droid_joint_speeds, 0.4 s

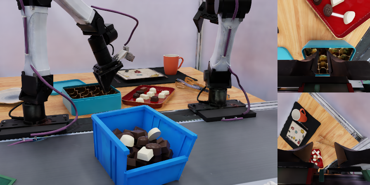R joints -17 65 73 -57 10 30, 266 -401 258, 56 -37 -74, -71 -67 -21, 84. L joints -47 94 59 -37 11 30, 206 59 58, 6 -35 -93, -98 -20 1, 31. Camera -860 203 354, 93 -24 -29, -25 -97 0

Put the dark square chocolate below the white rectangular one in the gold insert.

[0.00, 0.00, 0.00, 0.00, 0.00, 0.00, 0.00, -0.09, 0.02, 0.46, -0.48, 0.07, 0.19, 0.64]
